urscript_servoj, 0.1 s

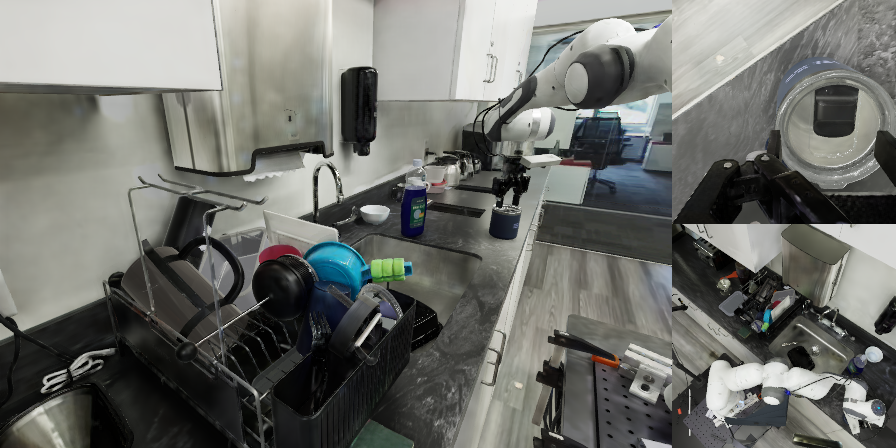R joints -47 52 -18 -69 16 118 -35, 392 -646 113, 0 0 -100, 55 84 0, 71. Camera 256 568 437, 54 -77 -34, -82 -57 -1
servoj([-0.8207, 0.9029, -0.3151, -1.2073, 0.2781, 2.0655, -0.6054])
rq_move(50)

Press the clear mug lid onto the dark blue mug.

servoj([-0.7983, 0.8632, -0.3290, -1.2675, 0.2691, 2.0821, -0.5750])
rq_move(49)
